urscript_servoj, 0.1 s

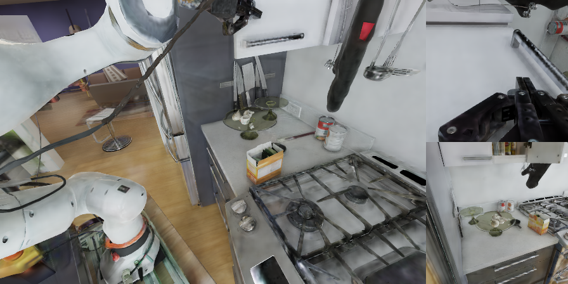R joints 29 -56 -31 -127 -40 147 -75, 474 -153 599, 94 -8 -34, -34 3 -94, 2. Camera 50 -480 589, 50 66 -56, 75 -65 -10
servoj([0.5104, -0.9834, -0.5418, -2.2147, -0.7044, 2.5591, -1.3161])
rq_move(250)

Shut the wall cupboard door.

servoj([0.5020, -0.9529, -0.5125, -2.2212, -0.7106, 2.5769, -1.2668])
